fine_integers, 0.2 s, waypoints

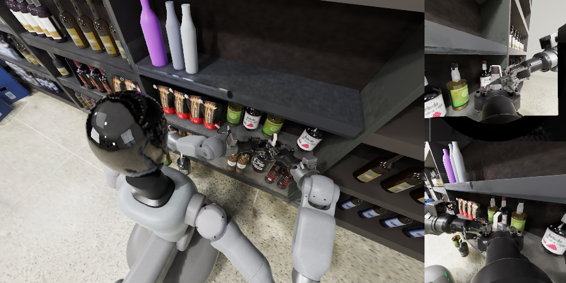R 424 -321 752, 72 61 -33, 64 -77 -1, 37. L 421 -332 730, 57 -80 -18, -81 -58 0, 38. Camera -107 -260 1367, 54 25 -80, 42 -91 0
42411,-32111,75227,-21432,-7656,-15147,3699,42142,-33234,73027,18165,-9332,15175,3757

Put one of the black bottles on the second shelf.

42390,-32103,76198,-21234,-7749,-15442,0,42309,-32948,74122,18020,-9147,15411,0
